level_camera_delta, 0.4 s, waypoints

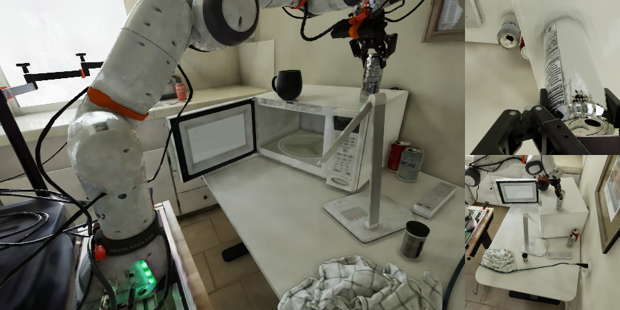R 473 89 824, 36 91 20, -48 0 88, 57. Camera 518, -4 42 91, 100 9 0

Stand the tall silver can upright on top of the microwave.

R502500499500499500499
